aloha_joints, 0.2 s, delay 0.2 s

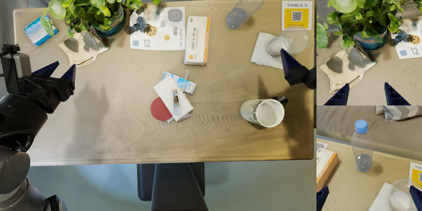R joints 0 -49 -14 -127 -50 60 -86, 450 -324 264, 81 20 -55, 27 -96 4, 103. L joints -6 26 16 -132 36 83 90, 427 284 230, 73 -16 -66, -20 -98 3, 46. Camera 333 25 699, -5 2 -100, -3 -100 -2
[-0.108, 0.457, 0.282, -2.303, 0.626, 1.449, 1.568, 0.44, -0.004, -0.852, -0.238, -2.215, -0.877, 1.048, -1.499, 1.00]

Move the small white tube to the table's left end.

[-0.194, 0.403, 0.097, -2.360, 0.436, 1.634, 1.411, 0.38, -0.004, -0.852, -0.238, -2.215, -0.877, 1.048, -1.499, 1.00]
